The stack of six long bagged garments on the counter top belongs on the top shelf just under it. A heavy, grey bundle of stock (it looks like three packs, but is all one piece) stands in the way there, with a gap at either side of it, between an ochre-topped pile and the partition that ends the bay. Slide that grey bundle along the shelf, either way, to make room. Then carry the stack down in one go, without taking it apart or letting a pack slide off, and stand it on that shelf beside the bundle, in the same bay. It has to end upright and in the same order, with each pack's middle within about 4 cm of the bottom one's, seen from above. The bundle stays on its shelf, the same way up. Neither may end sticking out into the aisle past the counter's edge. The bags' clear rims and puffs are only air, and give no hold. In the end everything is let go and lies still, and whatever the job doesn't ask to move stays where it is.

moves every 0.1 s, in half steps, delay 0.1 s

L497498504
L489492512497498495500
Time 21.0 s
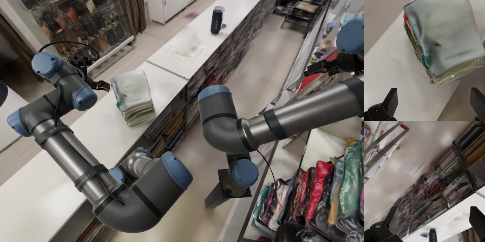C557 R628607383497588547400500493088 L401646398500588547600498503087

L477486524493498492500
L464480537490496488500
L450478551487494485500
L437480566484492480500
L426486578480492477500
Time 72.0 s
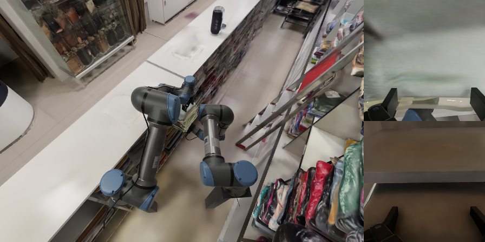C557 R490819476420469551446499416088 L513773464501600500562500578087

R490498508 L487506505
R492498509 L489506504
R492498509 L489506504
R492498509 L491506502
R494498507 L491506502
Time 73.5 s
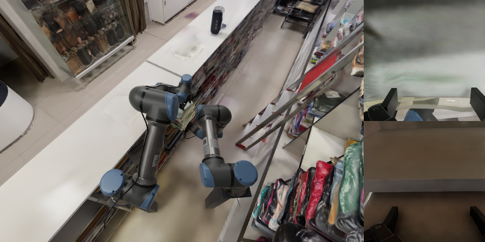C557 R485819480420469551446500416088 L508772468501600500562499578087

R497500504 L494508501
R497500505 L494506501
R497500504 L494506501
L496506499
L496506497
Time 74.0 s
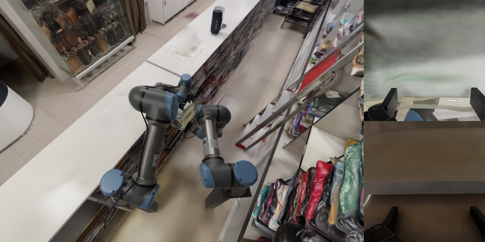C557 R484819480420469551446500416088 L507772468501600500562499578087

L498506498
L498506498
L498506498
L498506498
L498506498
L498506498
R499508504 L496514499
R494516507 L491522502
R497524505 L491528502
R500524502 L496528501
R502522500 L498518500
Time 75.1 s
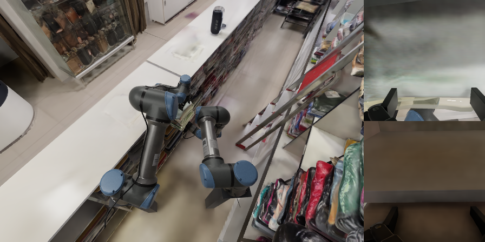C557 R483822481420469551446500416088 L506775469501600500562500578087

R502520502 L496510501
R502520502 L496498501
R502522500 L496492501
R502522498 L500480498
R503520496 L502470498
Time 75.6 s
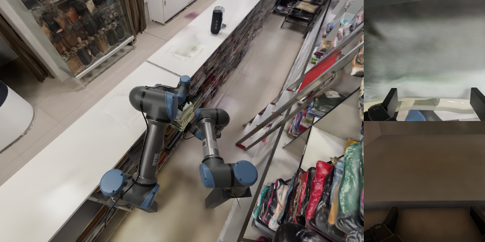C557 R483826481420469551446500416088 L506776469501600499562500578087

R505518495 L505464497
R506522493 L505466495
R504520493 L505476497
R513516488 L501478496
R522512482496498497500 L497476493
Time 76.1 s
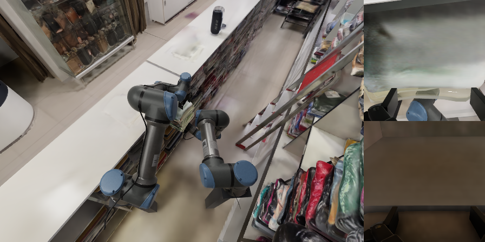C557 R484828481420468551446500416088 L506770468501600500562500578087

R531510480 L495468493
R531508480 L494470491
R530506484498498500500 L493472492
R528508481496496497500 L494472491
R528508481 L493470492
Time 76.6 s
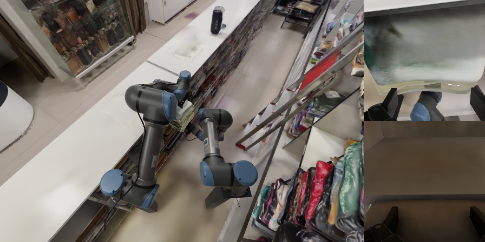C557 R490829478419470550447501415088 L505763467501600500562500578087

R528508481 L493472492
R528506483 L493472492
R528508481496498497500 L493472492
R529508480 L493470492
R530508482 L493472492
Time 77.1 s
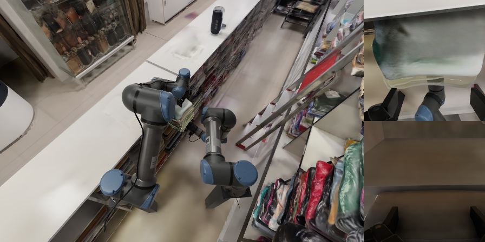C557 R497829474418472549449501414088 L504757465501600500562500578087

R528506481498498500500 L494472491
R528508481 L494470491
R529510478496496499500 L493470492
R527512479 L493472492
R527510479495498497500 L493474492
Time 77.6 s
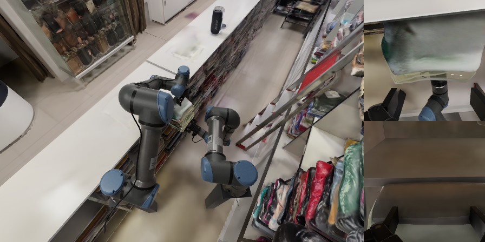C557 R503829472417472548450501413088 L503751463501600500562500578087

R527510479495498497500 L494472491
R529506480495498497500 L493472492
R528504481496496497500 L493470492
R517506485 L495482495
R515498489 L495482495
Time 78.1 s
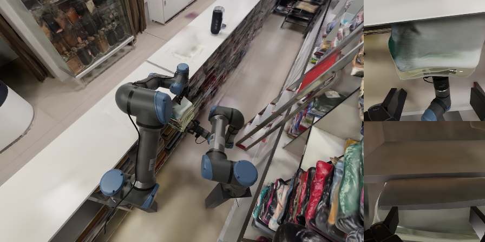C557 R509829468415476546452501412088 L502745461501600500562500578087

R515492489 L495482493
R515476489 L492468490
R509464494 L492464488
R498464500 L492464490
R491472502496496497500 L494468491
